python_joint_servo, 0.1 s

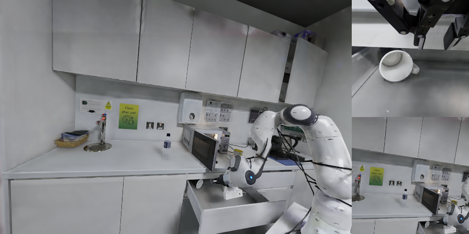R joints -3 22 32 -142 -123 133 151, 497 197 -78, 76 -16 -63, -20 -98 1, 34. Camera -28 909 466, 86 -50 -10, -49 -86 11
arm.servo_j([-0.044, 0.377, 0.567, -2.480, -2.145, 2.324, 2.638])
arm.gripper.move(0.034)

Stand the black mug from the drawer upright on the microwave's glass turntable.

arm.servo_j([-0.030, 0.440, 0.556, -2.448, -2.188, 2.290, 2.656])
